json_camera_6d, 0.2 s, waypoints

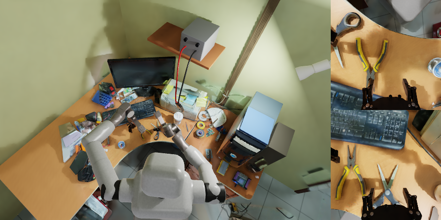R -52 138 1441, -31 1 95, 86 -41 29, 70. L -241 150 1420, 4 58 81, -73 57 -37, 70. Camera 1356, 2 -53 -85
{"right": {"position": [-0.052, 0.138, 1.441], "rotation": [-0.396, -0.910, -0.121, 0.864, -0.414, 0.287], "gripper": 0.070}, "left": {"position": [-0.241, 0.150, 1.420], "rotation": [0.681, 0.580, -0.447, -0.731, 0.571, -0.373], "gripper": 0.070}}

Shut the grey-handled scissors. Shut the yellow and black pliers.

{"right": {"position": [-0.057, 0.134, 1.450], "rotation": [-0.379, -0.918, -0.115, 0.876, -0.396, 0.275], "gripper": 0.056}, "left": {"position": [-0.233, 0.150, 1.425], "rotation": [0.671, 0.588, -0.452, -0.741, 0.562, -0.369], "gripper": 0.070}}
